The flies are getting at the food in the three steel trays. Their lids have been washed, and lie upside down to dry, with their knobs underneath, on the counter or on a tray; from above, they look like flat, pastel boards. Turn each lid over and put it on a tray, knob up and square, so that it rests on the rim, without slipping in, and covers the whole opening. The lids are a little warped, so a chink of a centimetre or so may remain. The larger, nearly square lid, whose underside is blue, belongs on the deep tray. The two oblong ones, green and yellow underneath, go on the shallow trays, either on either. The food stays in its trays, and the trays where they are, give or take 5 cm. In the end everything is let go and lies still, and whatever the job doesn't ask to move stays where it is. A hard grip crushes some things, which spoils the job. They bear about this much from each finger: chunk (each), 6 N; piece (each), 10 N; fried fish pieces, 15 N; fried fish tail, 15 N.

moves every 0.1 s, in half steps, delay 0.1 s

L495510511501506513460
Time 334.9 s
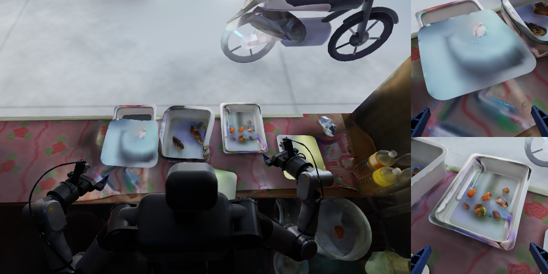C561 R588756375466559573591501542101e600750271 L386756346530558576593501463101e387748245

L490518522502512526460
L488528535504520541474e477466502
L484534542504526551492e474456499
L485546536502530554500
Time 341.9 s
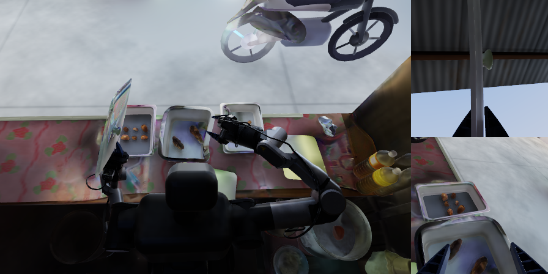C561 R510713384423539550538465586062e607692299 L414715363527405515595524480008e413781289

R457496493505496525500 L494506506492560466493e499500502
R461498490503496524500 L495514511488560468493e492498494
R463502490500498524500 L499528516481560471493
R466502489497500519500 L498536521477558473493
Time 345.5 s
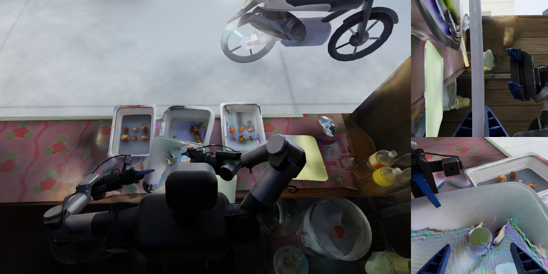C561 R476766364416546529533500594061e576682338 L444779355595501530501400500008e369738286

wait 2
R503500499e498496499
R509496504501502498500e502492494
R518492512504502498500e506486487
R525488517504502498500e512480479
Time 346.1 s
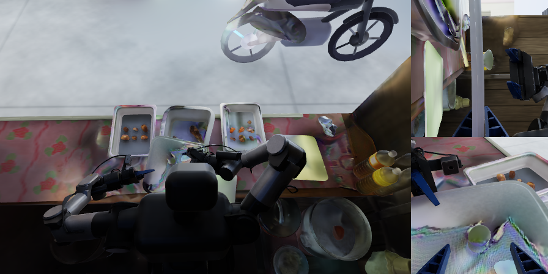C561 R477766365417546530534499594061e577680336 L444779355595501530501400500008e369738286

R535484523505504496500e516476472
R543478529506506494500e520472463
R551474532508508496500e525472456
R555468532507510497500e528472451
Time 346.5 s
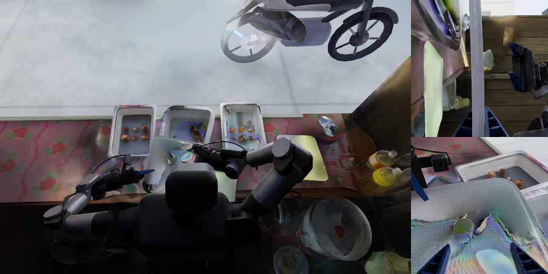C561 R486762370419548535537495593061e581676330 L444779355595501530501400500008e369738286

R560466529507510497500e530474445
R563464528507510497500e533478440
R566464528506512499500e536486435
R567462526504514501500e540494433
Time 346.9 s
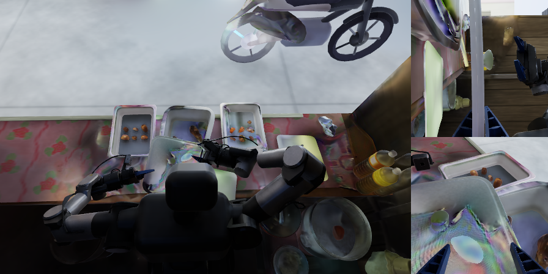C561 R497757374423549541542492590061e586672320 L444779355595501530501400500008e369738286

R565464522503514502500e543502433
R558466518504514505500e544512435
R553472514503514507500e543522440
R544478506499512509500e544532445
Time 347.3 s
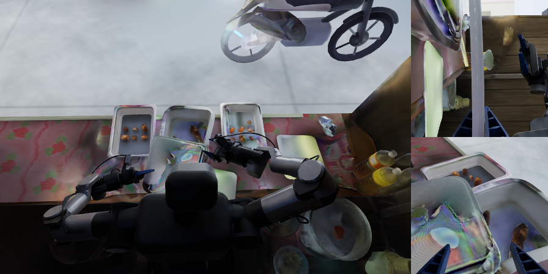C561 R511751378427547550553492585061e596674306 L444779355595501530501400500008e369738286

R534484504498512511500e541542453
R522490503498510513500e541550465
R505498496495506514500e537558477
R492506494494502513500e532562488
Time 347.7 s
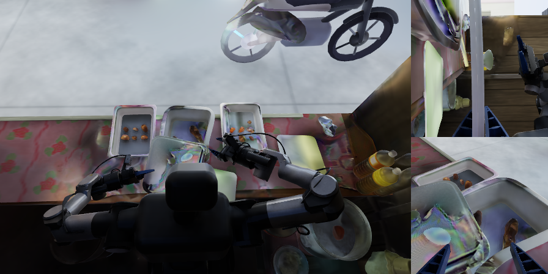C561 R517750379428543554559499580061e604684299 L444779355595501530501400500008e369738286

R477508494494498513500e527564503
R467512495494498513500e520562513
R455514491495496511500e514560526
R444516486494492508500e507554536
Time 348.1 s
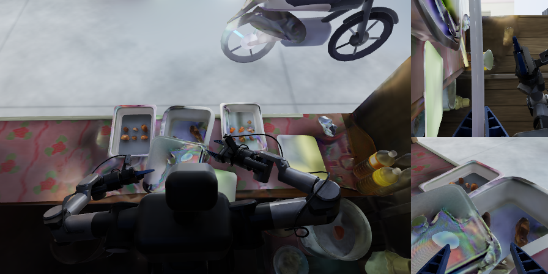C561 R511753377424540551558508581061e608696301 L444779355595501530501400500008e369738286

R436518484493488507500e499546545
R430516482497486505500e492536555
R429512484499486502500e485528558
R431516477500484500500e480518559
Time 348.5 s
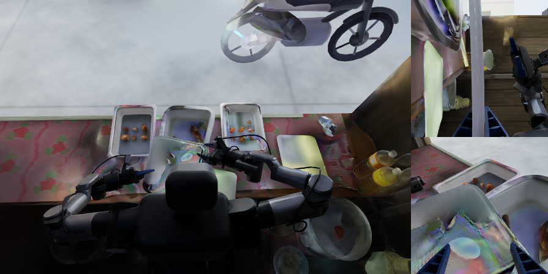C561 R500758375420539545553513584061e608704309 L444779355595501530501400500008e369738286

R434516477502484497500e474506560
R440516479502486494500e471500558
R444512476504484493500e469494554
R451512476504486493500e468488551
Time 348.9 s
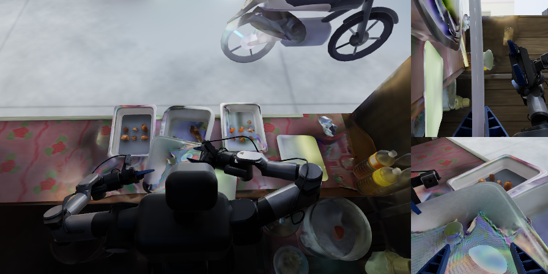C561 R487762370416542536544511589061e602706321 L444779355595501530501400500008e369738286

R459514479504488493500e467484545
R463512480507488493500e469482539
R471512483507488493500e469482535
R475510483504490493500e474480528
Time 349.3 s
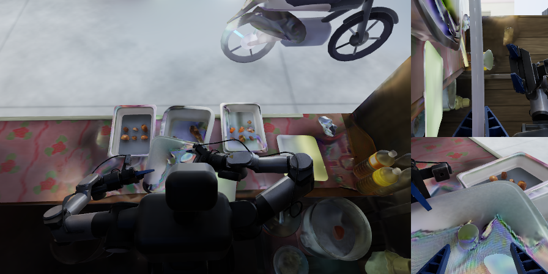C561 R480764367416544532538506592061e597703329 L444779355595501530501400500008e369738286

R481508489504492493500e475482522
R485506490506494494500e480484518
R492504494505496496500e485488512
R493502493e491492506
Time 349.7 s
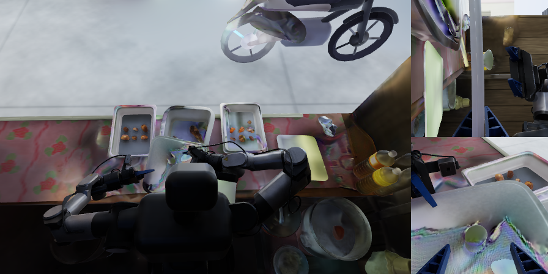C561 R477766365417546530534501594061e592700333 L444779355595501530501400500008e369738286

R496502495e496496502
hold
hold
hold
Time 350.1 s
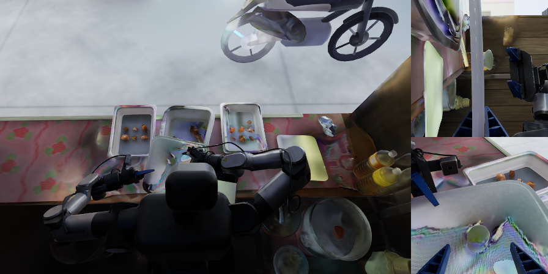C561 R476766365417547529534501594061e591700334 L444779355595501530501400500008e369738286

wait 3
R482522505500496500500
R466544511500494500500
R461548512
R462540510497496501500
R466530508
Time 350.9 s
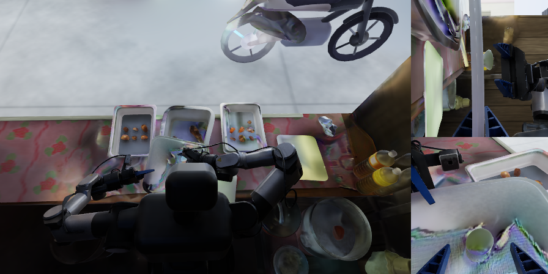C561 R469774367415547526530501595061e585706341 L444779355595501530501400500008e369738286

R472522510
R484510506500502500460
R496504502500502500460
R500502500500500500460e504508498
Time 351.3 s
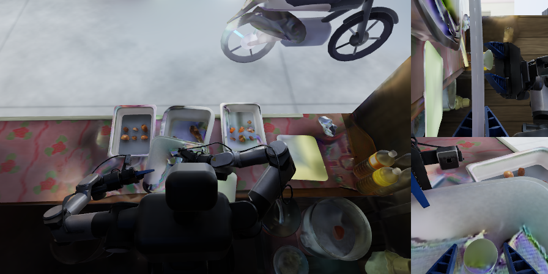C561 R465777368416547526530501595032e581710344 L444779355595501530501400500008e369738286

R501502498500500500469
R501500498498500499469
R501500498498500499469
hold
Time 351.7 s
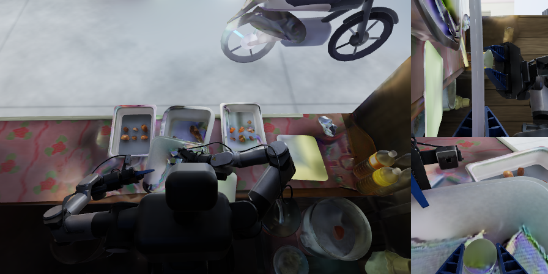C561 R465777368416547526530501595032e581710344 L444779355595501530501400500008e369738286

hold
hold
hold
L500500500500500500521
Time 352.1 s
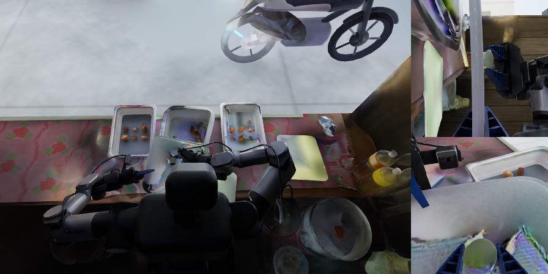C561 R465777368416547526530501595032e581710344 L444779355595501530501400500008e369738286

L500500500500500500521
L500502500502500501515
hold
hold
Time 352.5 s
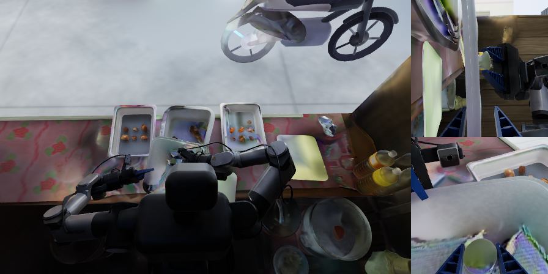C561 R465777368416547526530501595032e581710344 L444778355595500530501400499027e369738286

hold
hold
L480502494500500500533
L457502488500500500533
L441502484500500500519
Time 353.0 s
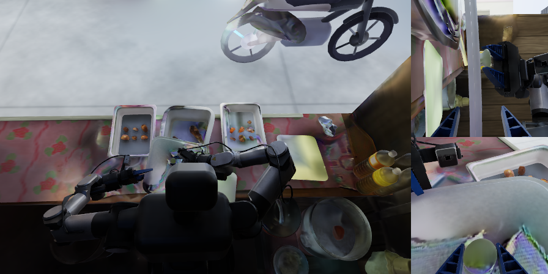C561 R465777368416547526530501595032e581710344 L440779354596500529500400499057e369738285

L434500480
L440500481
L448500487
R497500522500508500490e498510503 L462500491
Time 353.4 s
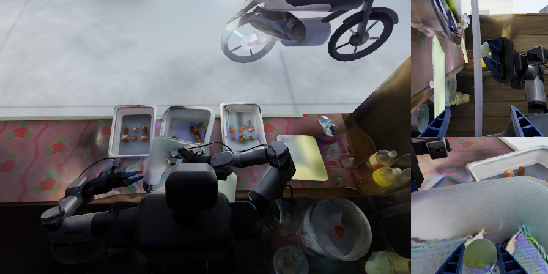C561 R465777368416547526530501595032e581710344 L428779350596500529500400499060e368736284

R495498543500516500490e490510508 L471500493
R491498567499528502490 L486500495
R490498583500534500490 L496500499
R492496591501538498490
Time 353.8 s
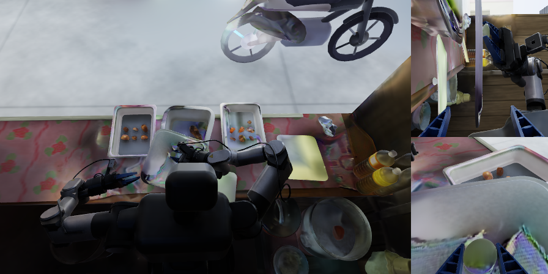C561 R465777380421547539545501589032e578711346 L425779349596500529500400499060e368736284

R495494590501542498490
R498496588500544500490
R501498585500544500490
R508502578500546500490
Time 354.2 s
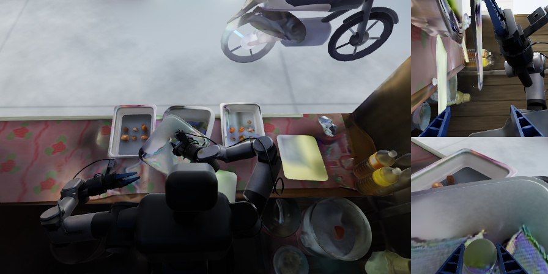C561 R466776399439548563572500570032e567712351 L425779349596500529500400499060e368736284

R510502572502546501490
R514508562502548501490
R519510558500550500490
R525516546499548502490
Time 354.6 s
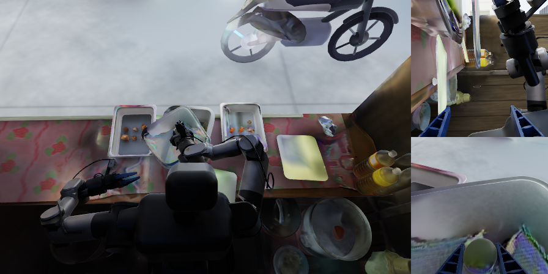C561 R471778416470548582594500535032e551717355 L425779349596500529500400499060e368736284

R529516539500550500490
R536524529500552500490
R536524522502550501490
R538526511501544498490
